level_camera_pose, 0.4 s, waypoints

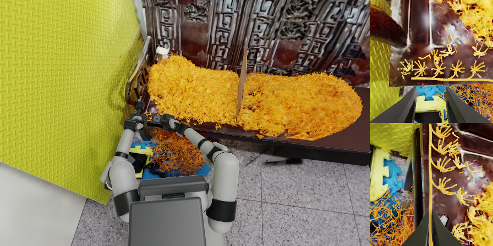R -175 1213 676, -64 66 39, 21 -35 92, 4. L -284 1161 680, 4 77 63, 98 10 -19, 33. Camera 1227, -1 88 48, 100 2 0
R456803419436566539521465592004 L429790420504577563598510481033

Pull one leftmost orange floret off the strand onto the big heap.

R457803419436566538519465592000 L428792427501576565598513484033
